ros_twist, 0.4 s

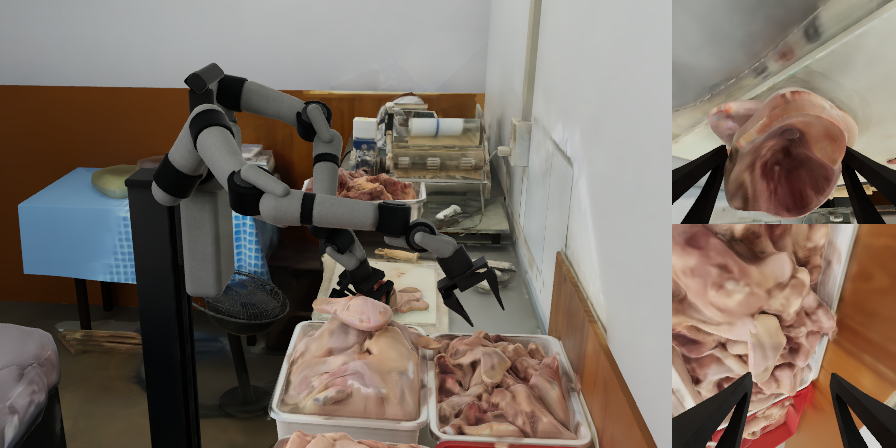R 639 -431 211, 54 -17 -83, 84 9 53, 62. L 400 -47 41, 27 35 -90, -79 62 0, 89. Camera 509 -1748 861, -11 93 -34, 99 12 0

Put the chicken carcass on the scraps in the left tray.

right_twist: {linear: {x: 0.001, y: 0.001, z: 0.000}, angular: {x: 0.00, y: 0.00, z: 0.00}}
right_gripper: {position: 0.063}
left_twist: {linear: {x: 0.001, y: -0.001, z: 0.002}, angular: {x: 0.00, y: 0.00, z: 0.00}}
left_gripper: {position: 0.090}
